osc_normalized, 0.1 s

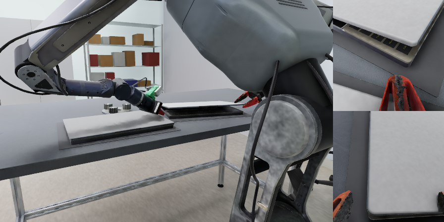R 204 -356 51, 36 78 -51, 93 -34 13, 76. L 284 29 31, 22 -82 -53, -97 -26 1, 0. Camera -509 451 254, 85 -48 -23, -49 -87 0

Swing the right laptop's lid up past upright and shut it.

[-0.008, 0.000, -0.034, 0.004, -0.001, -0.004, -0.61, -0.001, 0.002, -0.001, 0.000, 0.000, 0.000, 1.00]
